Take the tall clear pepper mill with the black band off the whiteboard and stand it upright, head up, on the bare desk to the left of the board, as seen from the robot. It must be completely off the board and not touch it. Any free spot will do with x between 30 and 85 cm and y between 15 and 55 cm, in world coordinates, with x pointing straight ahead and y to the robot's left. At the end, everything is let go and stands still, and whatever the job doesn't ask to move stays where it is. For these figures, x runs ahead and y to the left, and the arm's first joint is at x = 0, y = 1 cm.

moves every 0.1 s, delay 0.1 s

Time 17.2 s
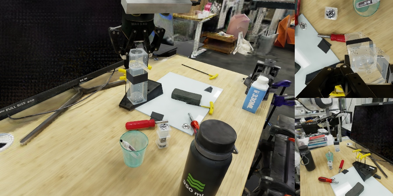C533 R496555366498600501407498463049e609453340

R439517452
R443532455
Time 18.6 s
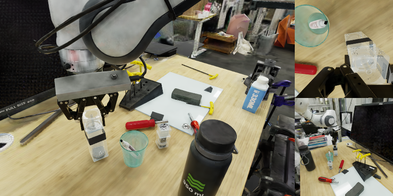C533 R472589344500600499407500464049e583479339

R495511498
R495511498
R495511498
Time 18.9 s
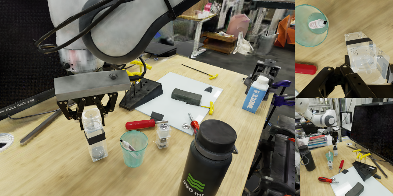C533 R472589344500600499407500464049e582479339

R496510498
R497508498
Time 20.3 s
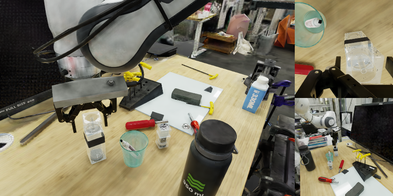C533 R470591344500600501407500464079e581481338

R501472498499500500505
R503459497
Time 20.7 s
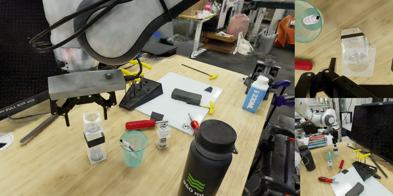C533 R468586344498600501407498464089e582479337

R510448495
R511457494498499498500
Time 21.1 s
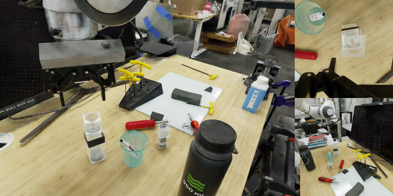C533 R468572345497600502407498464089e585474337

R510494494498499497500
R509497494498499497500
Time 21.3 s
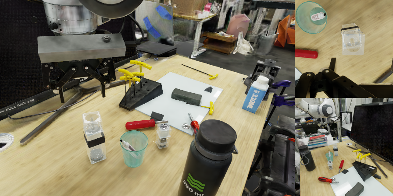C533 R468570344497600503407498464089e586473336

R509497494498499497500
R508497494498499498500
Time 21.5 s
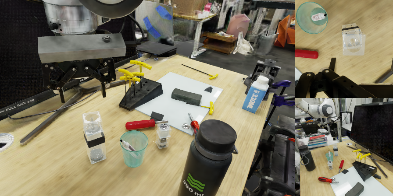C533 R469570344498600502407499464089e586473336

R507496495
R505496497
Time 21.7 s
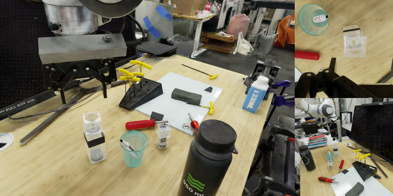C533 R469570344499600502407499464089e586473336

R505497499
R504498500
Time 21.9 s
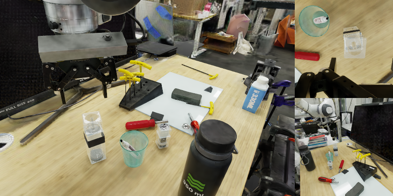C533 R470569343499600501407499464089e586473336

R503500500
R503501500
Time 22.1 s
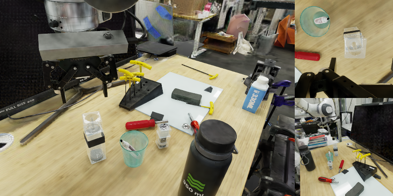C533 R470569343499600501407499464089e586473336

R501501500
R500501501
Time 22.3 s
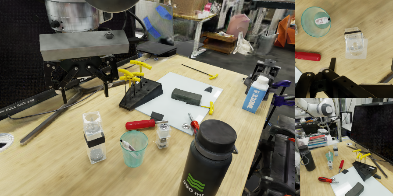C533 R471569343499600501407500464089e587472336

hold
hold
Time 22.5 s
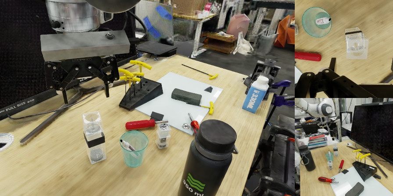C533 R471569343500600501407500464089e587472336

hold
R498500499
R498500499
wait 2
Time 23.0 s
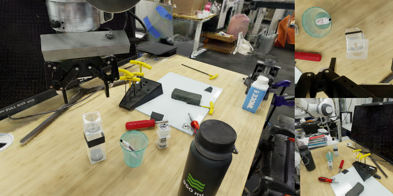C533 R471569343499600501407500464089e587472336

hold
hold
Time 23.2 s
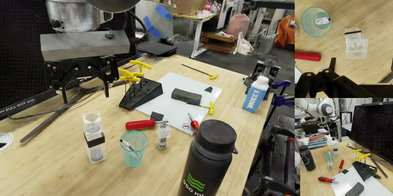C533 R471569343499600501407499464089e587472336

hold
hold
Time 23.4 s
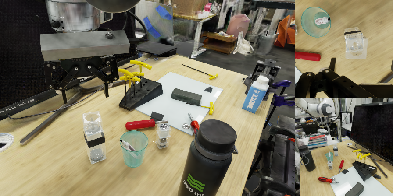C533 R471569343499600501407499463089e587472336

hold
hold
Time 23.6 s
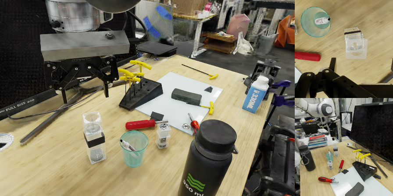C533 R471569343499600501407499463089e587472336

hold
hold
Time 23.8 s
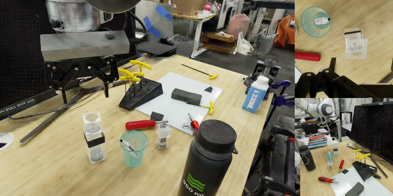C533 R471569343499600501407499463089e587472336

hold
hold
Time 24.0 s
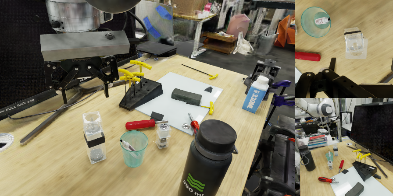C533 R471569343499600501407499463089e587472336

hold
hold
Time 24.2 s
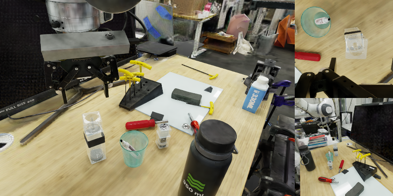C533 R471569343499600501407499463089e587472336

hold
hold
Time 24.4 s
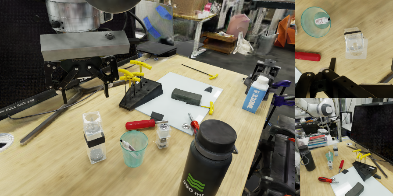C533 R471569343499600501407499463089e587472336

done
